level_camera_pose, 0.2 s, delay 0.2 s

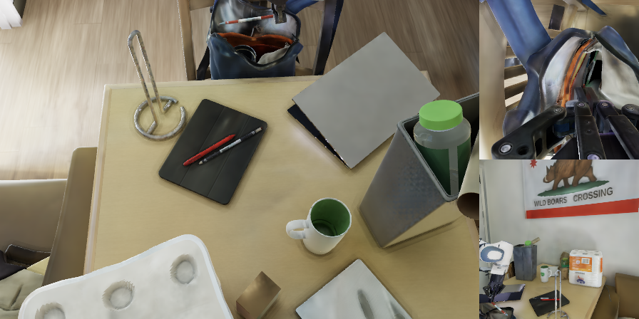R 98 831 855, 7 95 31, 9 31 -95, 6. Camera 974, 0 89 46, 100 0 0
R524708464507595531509531405006

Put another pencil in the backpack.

R526721473524593528502528404000
